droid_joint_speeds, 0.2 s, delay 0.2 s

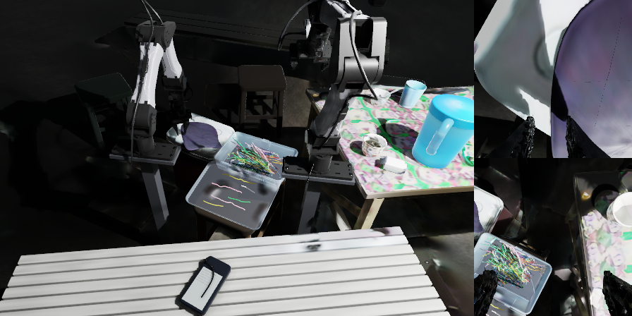R joints 11 70 66 -59 1 2, 282 -216 757, 45 7 -89, 14 -99 -1, 92. L joints 1 141 68 -19 0 -24, 341 275 388, -5 0 -100, 41 -91 -2, 29. Camera -716 -136 1229, 74 11 -67, 15 -99 0

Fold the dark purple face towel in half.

[0.00, 0.00, 0.00, 0.00, 0.00, 0.00, 0.02, 0.00, 0.00, 0.01, -0.01, -0.01, 0.00, 0.70]
